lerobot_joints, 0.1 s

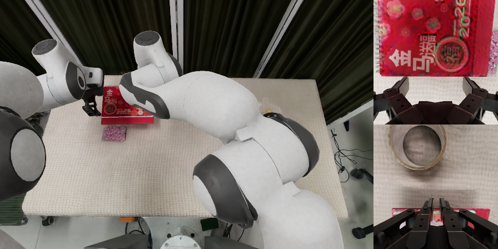R joints 25 46 6 -84 -4 129 71, 615 112 76, -3 0 -100, -99 -11 3, 12. L joints 14 29 -3 -116 -10 143 57, 585 340 67, 0 -14 -99, -99 -12 2, 85. Camera 168 10 878, 39 -3 -92, 3 -100 5
{"right_j1.pos": 25.3, "right_j2.pos": 45.6, "right_j3.pos": 6.0, "right_j4.pos": -84.3, "right_j5.pos": -4.3, "right_j6.pos": 128.5, "right_j7.pos": 71.0, "right_grip.pos": 14, "left_j1.pos": 14.2, "left_j2.pos": 28.6, "left_j3.pos": -3.4, "left_j4.pos": -116.3, "left_j5.pos": -9.9, "left_j6.pos": 142.9, "left_j7.pos": 57.0, "left_grip.pos": 100}

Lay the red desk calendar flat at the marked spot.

{"right_j1.pos": 26.3, "right_j2.pos": 35.4, "right_j3.pos": 8.1, "right_j4.pos": -100.7, "right_j5.pos": -2.5, "right_j6.pos": 137.1, "right_j7.pos": 74.3, "right_grip.pos": 14, "left_j1.pos": 13.6, "left_j2.pos": 20.3, "left_j3.pos": -5.7, "left_j4.pos": -129.2, "left_j5.pos": -12.2, "left_j6.pos": 147.6, "left_j7.pos": 58.4, "left_grip.pos": 100}
